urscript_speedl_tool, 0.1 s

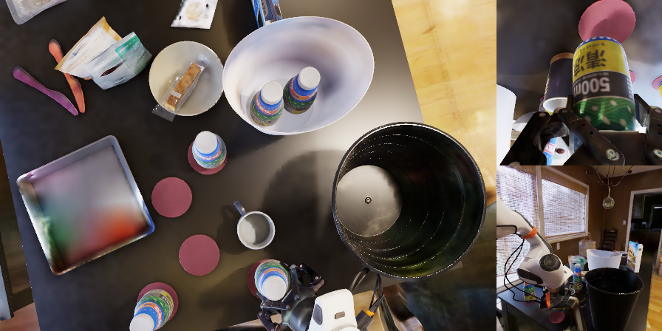R 81 1023 -149, -45 79 41, -66 2 -75, 67. Camera 1153, 3 100 8, 100 -3 0

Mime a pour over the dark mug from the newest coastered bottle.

speedl(in_tool([-0.008, 0.004, -0.028, 0.02, 0.78, 0.36]), a=5)
rq_move(172)
